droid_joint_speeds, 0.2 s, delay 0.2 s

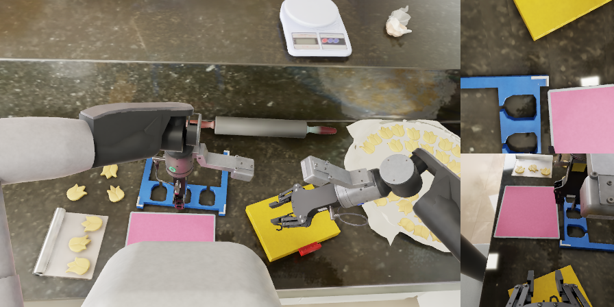R joints 91 85 -100 -110 53 10 63, 335 -176 122, 2 77 -63, 100 -4 0, 29. L joints -111 14 122 -89 -56 49 -51, 414 29 39, 0 0 -100, -99 11 0, 26. Camera -7 11 846, 56 -11 -82, -6 -99 9

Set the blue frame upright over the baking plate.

[0.00, 0.00, 0.00, 0.00, 0.00, 0.00, 0.00, 0.59, 0.05, -0.02, 0.01, 0.02, -0.01, 0.00, 0.05, 0.81]
